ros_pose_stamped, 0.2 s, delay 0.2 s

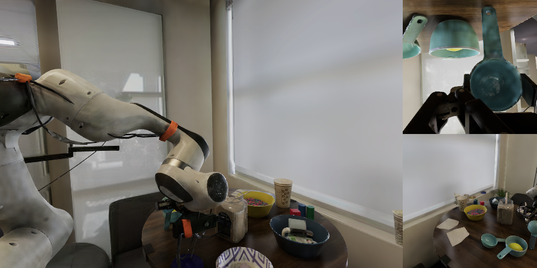R 374 147 111, -10 89 -45, -100 -9 4, 62. Camera 171 -552 425, 44 89 -7, 90 -44 -2
pose: {position: {x: 0.3740, y: 0.1467, z: 0.1114}, orientation: {x: -0.620, y: 0.584, z: 0.398, w: 0.341}}
gripper: {position: 0.0618}

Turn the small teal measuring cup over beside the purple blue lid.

pose: {position: {x: 0.3812, y: 0.1582, z: 0.1206}, orientation: {x: -0.631, y: 0.558, z: 0.404, w: 0.357}}
gripper: {position: 0.0213}
